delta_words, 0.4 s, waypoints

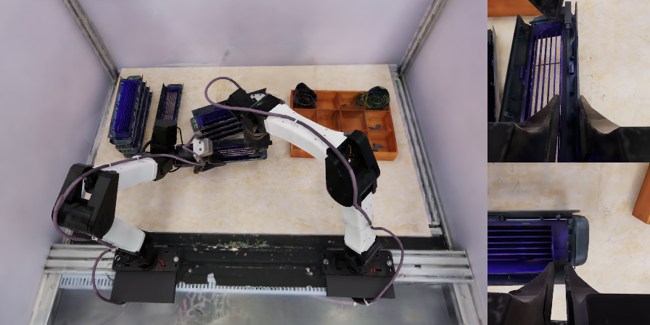R -8 832 504, -3 92 39, 100 0 8, 11. L -115 851 473, 95 29 12, 8 16 -98, 18. Camera 956, -5 88 48, 100 6 0

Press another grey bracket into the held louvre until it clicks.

R right 1 down 3 near 1 tipright 1 open 15 L left 1 down 2 tipaway 0 close 18
